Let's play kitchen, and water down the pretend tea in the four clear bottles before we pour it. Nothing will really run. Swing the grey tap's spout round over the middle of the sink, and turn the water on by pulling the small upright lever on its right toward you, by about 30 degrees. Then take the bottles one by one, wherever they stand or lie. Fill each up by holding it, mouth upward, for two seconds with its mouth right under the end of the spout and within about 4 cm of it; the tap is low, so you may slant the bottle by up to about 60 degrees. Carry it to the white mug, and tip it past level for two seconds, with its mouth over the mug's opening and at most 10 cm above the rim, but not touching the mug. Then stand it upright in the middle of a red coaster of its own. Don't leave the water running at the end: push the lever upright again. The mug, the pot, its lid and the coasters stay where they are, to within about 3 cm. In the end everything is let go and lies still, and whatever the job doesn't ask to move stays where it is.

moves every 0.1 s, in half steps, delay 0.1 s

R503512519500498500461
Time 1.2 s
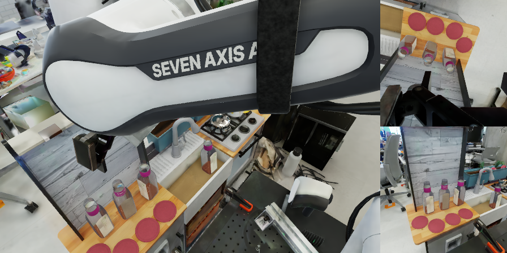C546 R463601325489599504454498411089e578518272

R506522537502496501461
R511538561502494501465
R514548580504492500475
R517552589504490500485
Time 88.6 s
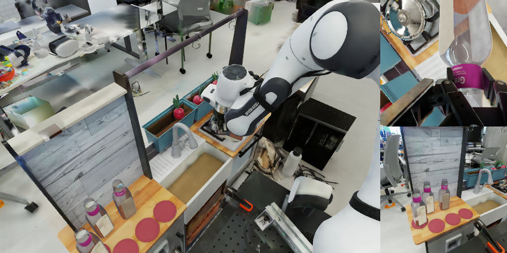C546 R527689430495596528517529406039e574550342

R464494420488498512490
R476492438492500510490
R474492437492498510490
R473492436492498510490
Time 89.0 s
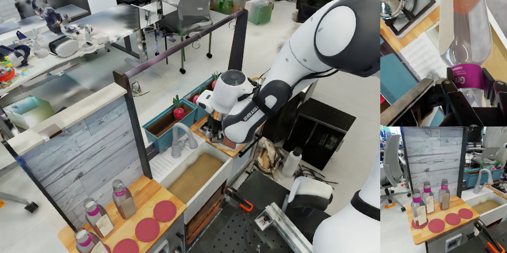C546 R520690420489596524518526405039e574548341

R464492426491498511490
R459494422490498513490
R457492421490498513490
R467492434491500511490e494480482
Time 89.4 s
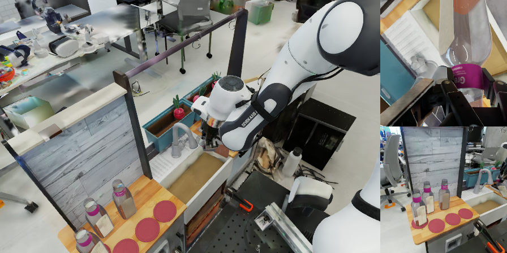C546 R511690407482596519519523405039e574547339

R466492436493500510490e492482484
R464490435493498510490
R466492442494498508490
R463490439493498510490
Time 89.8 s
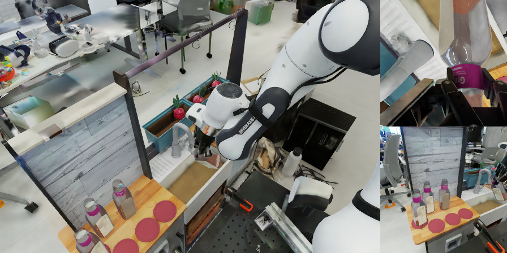C546 R503691397475596515521520404039e574546339

R458490439493500512490
R454490435491500511490
R468492452492502510490
R466492453492502510490
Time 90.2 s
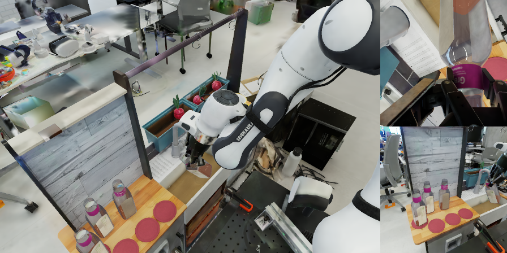C546 R496690387470595511523518404039e573546338

R462492451493502512490e494498498
R454494444492502514490
R465496455493502512490
R459500452493500512490
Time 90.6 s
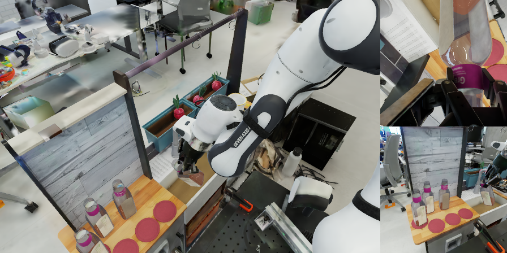C546 R489689378465593507523516404039e572545338

R454500450491500511490
R442500443490498513490
R451502456491500511490
R450502455490500513490
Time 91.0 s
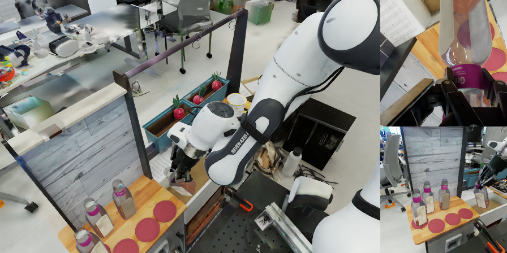C546 R482688369459591502526514404039e571546339

R447502451490500513490
R439502444489500515490
R451502457490502513490
R448502454490502513490
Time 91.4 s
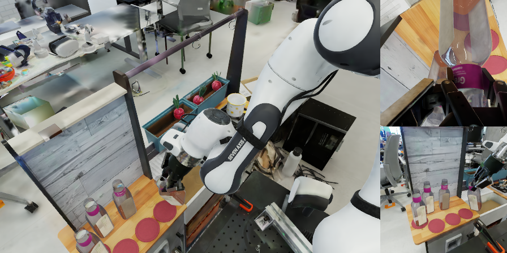C546 R475688360453588497528512405039e570548340

R446502453490500513490
R438502446487500514490
R449504457488502512490
R447504456488502512490
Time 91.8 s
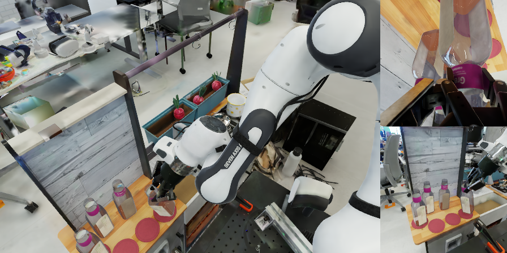C546 R467687351448585492530509405039e569551342

R444504453487500514490
R436504445487500514490
R448504459490500513490
R445506455490500513490
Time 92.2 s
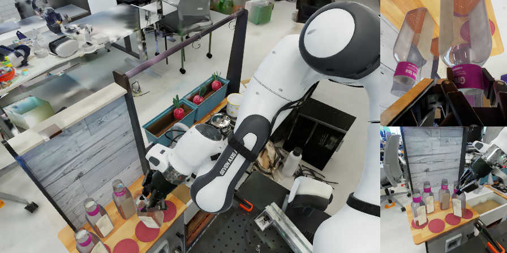C546 R460686341443581486532506406039e567555345

R441508454490500513490
R434508446487500514490
R445510461490502513490
R443518465491502511490
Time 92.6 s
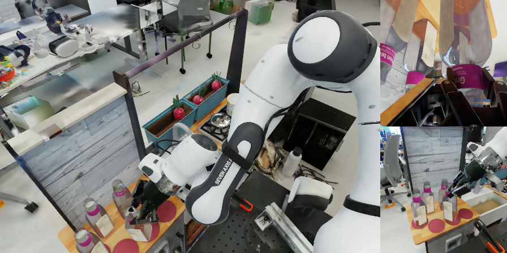C546 R452686330437575479535504406039e563561347

R446524473491502511490
R449530476492502510490
R453532482494502508490
R459532489495502507490
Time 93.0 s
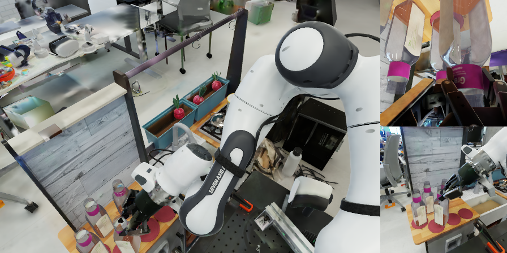C546 R446687323434571475536501407039e559566349

R470536500
R480540511
R486542518
R491542522
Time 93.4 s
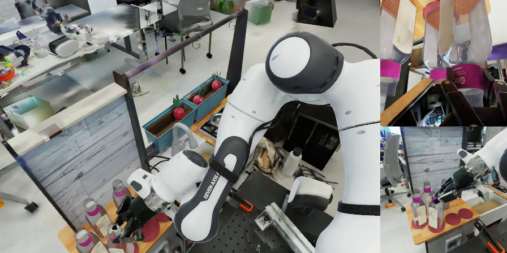C546 R443689320433569473536499407039e557571351

R491542522
R491542520
R490538519
R490532518
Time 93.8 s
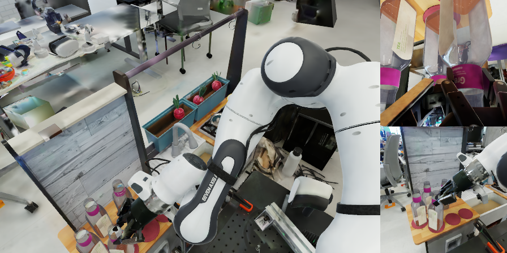C546 R443692320433569473536499407039e556573351

R492526518
R493524521
R493522521504504500490
R495522522504504500490
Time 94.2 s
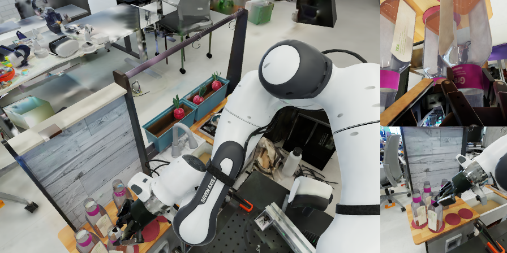C546 R442693321432569473536499407039e555575352

R496520516
R496514509
R497506503
hold
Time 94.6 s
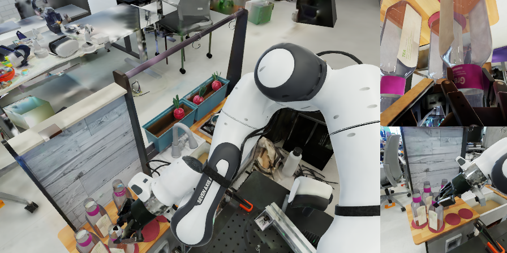C546 R442695322432569475534500406039e553576352

hold
R501502503
R503502503
hold
R503502503
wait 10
R502500501500500500522
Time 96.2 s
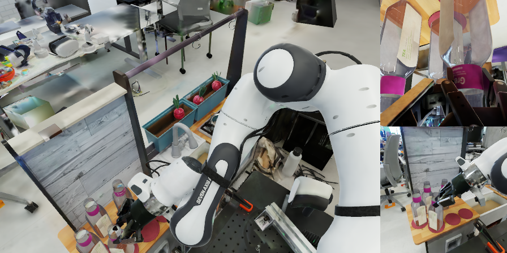C546 R441695322432569475534500406039e553576352

R500500500500500500522
R503500499500500500522
R500496494500500500515
R508478490497500501505
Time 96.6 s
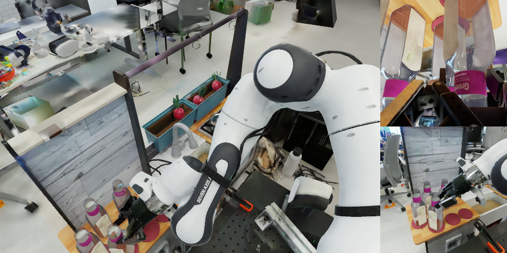C546 R443697324432570477534502406061e554576352

R517462490
R536442496497500501511
R555424499497498501511
R566420519497500503508e614448502
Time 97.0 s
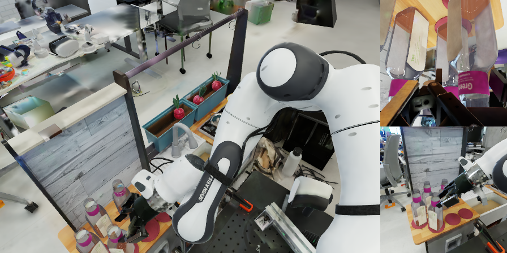C546 R444695326431569477533502406068e557575352

R570426536497500503500
R566436543497500503500
R550456551496502505500
R531470556495504507500
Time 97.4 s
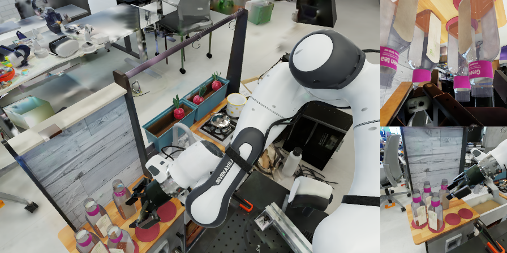C546 R454687338429567480529503404072e574573354

R512482559494504508500
R494484539493502510500
R479488545493502512500
R469488548492502514500
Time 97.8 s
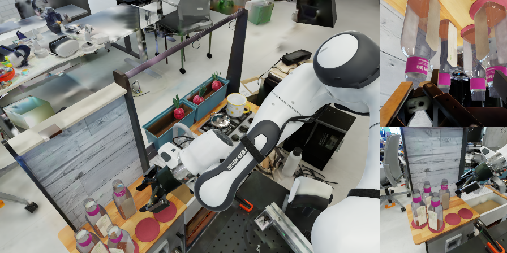C546 R457687348427566483525502403072e585578355

R466488551492502514500
R466486549495502513500
R473484534495502511500
R471482523495500511500
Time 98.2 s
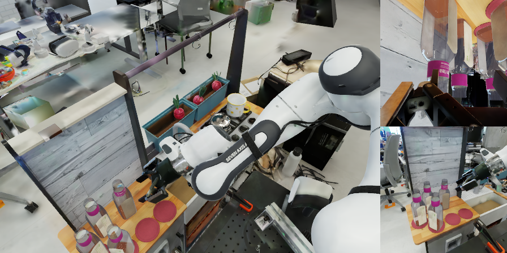C546 R455689357424563484522501402072e590586356

R470480514496498509500
R471478512496498509500
R474478511496498509500
R477478508497496507500
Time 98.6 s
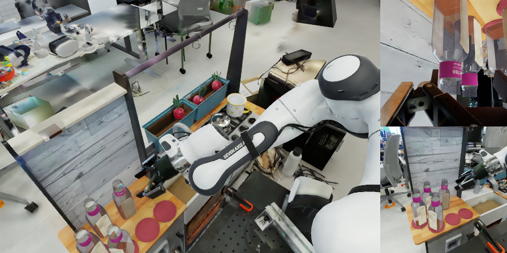C546 R452689361422560484521501402072e592592357

R478478506497496507500
R478478506497498507500
R480476507499498508500
R482476501500496506500
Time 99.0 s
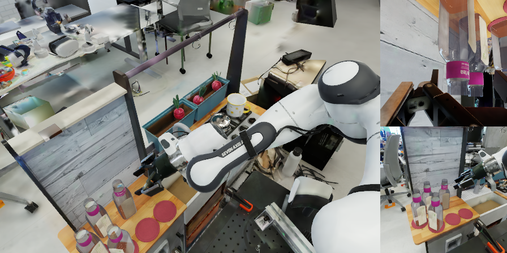C546 R451690363421559484520501402072e592595357

R486476496498496504500
R490474493
R490474492
R493474491
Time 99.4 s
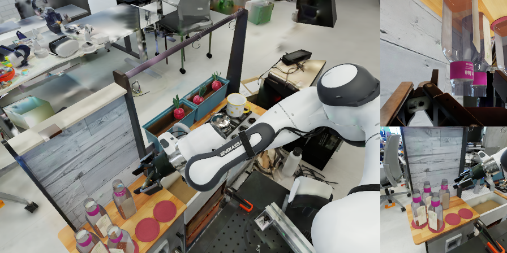C546 R450690364420558484520501402072e593597357

R493474491
R495476491
R499484493
R500492494
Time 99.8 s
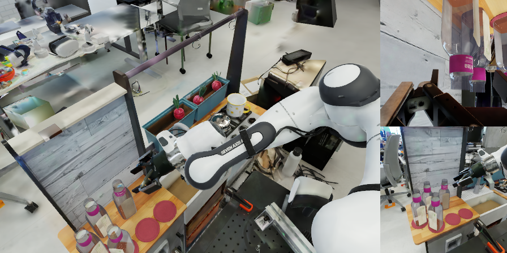C546 R449687364420557483522502402072e593597357

R500498494
R500500494
R500500496
hold
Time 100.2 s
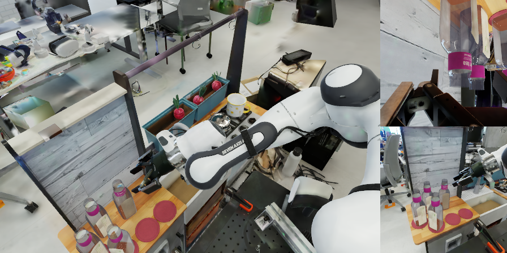C546 R449687363420557482522500402072e594597357

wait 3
R484514497
R466526494
R443542491
R426554490500502500500
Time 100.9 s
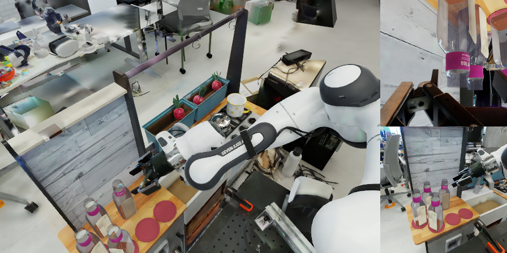C546 R447688361420557481523499403072e591599357

R418558494
R419558496
R442544504
R463532510502506501500
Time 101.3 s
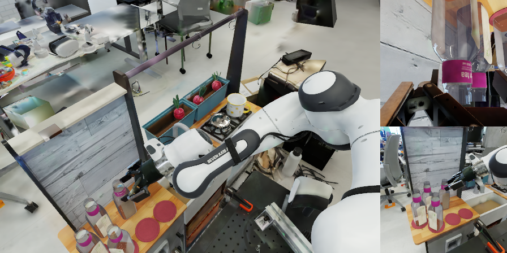C546 R438694358420557480523499403072e583602358

R480520516502506501500
R491514516
R494512515
R493512510501504498460
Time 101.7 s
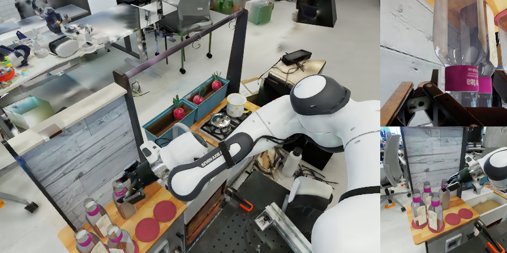C546 R436695359420557481523499403072e580605358

R492512508501504498460
R492508503501502498460
R494504500503500499460
R497502501503500499460
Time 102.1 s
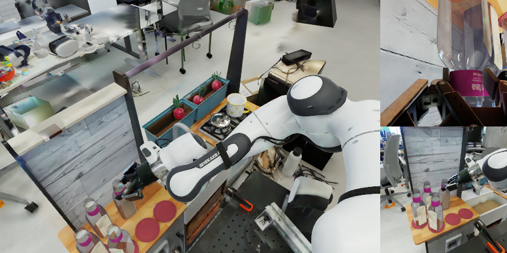C546 R434696360419556483520500402041e578605358

R506506500501498498460
R510508502500498496460
R511508500502498496460
R511508500502498496460
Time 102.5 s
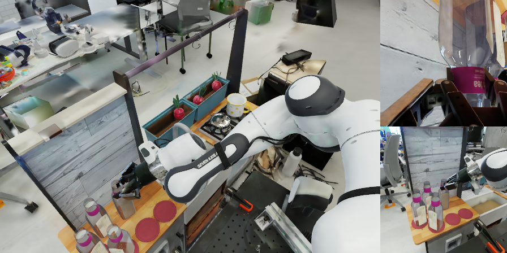C546 R434696360419556483520500402039e577604358

R511508500
R511508500
R511508500
R511508500
R511484500
R511460500
R511444500
R509430495
R507436490
R505450487
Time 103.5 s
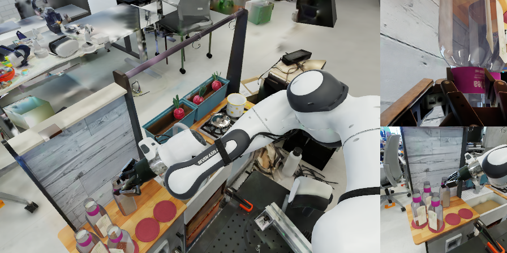C546 R434692362420557484520502402039e577601358

R506464485
R506474485
R505476487
R505476487
